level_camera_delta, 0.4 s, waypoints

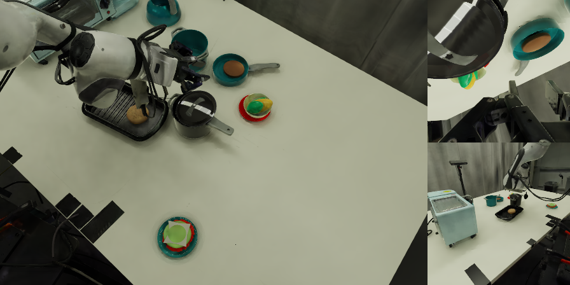R -37 702 570, 64 67 38, -27 -26 93, 38. Camera 845, -1 89 45, 100 1 0

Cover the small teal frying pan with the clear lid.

R456503406463441480499
